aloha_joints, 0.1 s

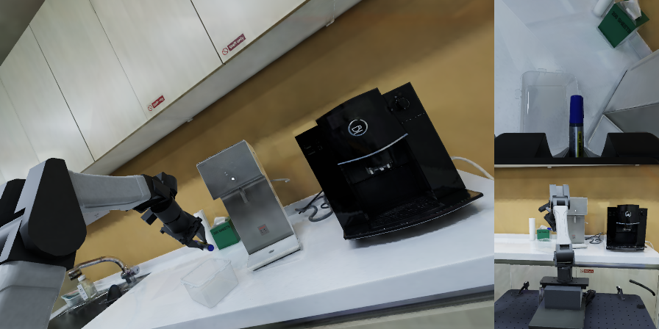R joints 15 126 118 -36 -11 -42, 557 154 157, 62 36 -69, 74 -55 38, 15. Camera 31 -287 293, 93 36 3, 33 -83 -45
[0.266, 2.200, 2.053, -0.635, -0.188, -0.739, 0.21]

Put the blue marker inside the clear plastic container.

[0.291, 2.310, 2.218, -0.665, -0.211, -0.802, 0.00]
